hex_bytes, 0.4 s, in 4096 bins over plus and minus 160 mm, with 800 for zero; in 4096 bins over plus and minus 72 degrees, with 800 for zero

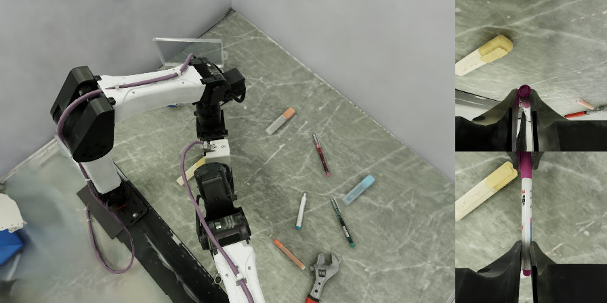R -28 661 127, -9 75 65, 99 0 13, 9. L -41 671 222, 2 97 -23, 99 0 10, 12. Camera 748, 0 95 31, 100 0 0

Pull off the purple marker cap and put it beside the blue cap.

7117F67027FE82080BFFF8D27F27B68147C4801FFF
